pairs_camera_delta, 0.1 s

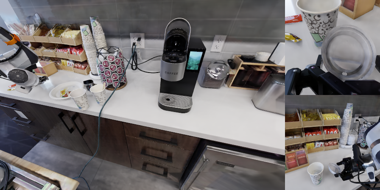R -780 -98 862, -51 -2 86, 81 -35 47, 88. Camera 495, -3 -79 -61

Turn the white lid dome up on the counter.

position x=-1 y=-5 z=-9 rotation rx=+4.5 ry=-2.7 rz=-0.7 grip=+1
